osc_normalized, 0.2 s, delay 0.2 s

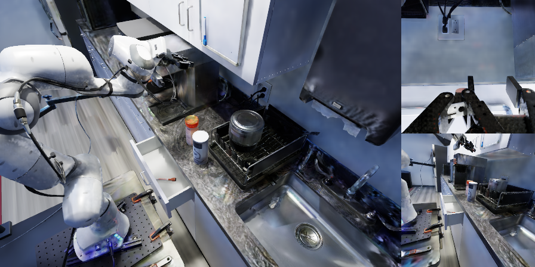R 573 263 660, 90 2 -44, -1 100 1, 45. Camera 104 -521 1127, 40 58 -71, 83 -56 0

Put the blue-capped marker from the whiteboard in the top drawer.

[0.030, 0.051, 0.209, 0.005, -0.232, 0.002, 0.14]
